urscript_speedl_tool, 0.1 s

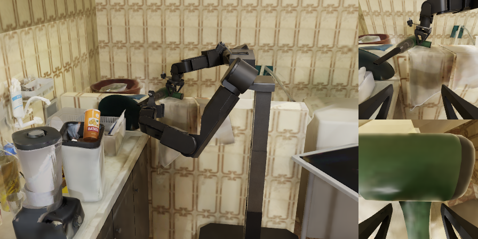R -35 647 2240, -16 98 9, 51 0 86, 70. L -122 611 1862, 17 7 98, 98 0 -17, 71. Camera 880, 0 34 94, 100 0 0

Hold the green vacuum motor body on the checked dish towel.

speedl(in_tool([-0.005, 0.003, -0.001, -0.03, -0.06, -0.03]), a=5) # right
rq_move(77) # right
speedl(in_tool([0.000, 0.000, 0.000, 0.00, 0.00, 0.00]), a=5) # left
rq_move(75) # left
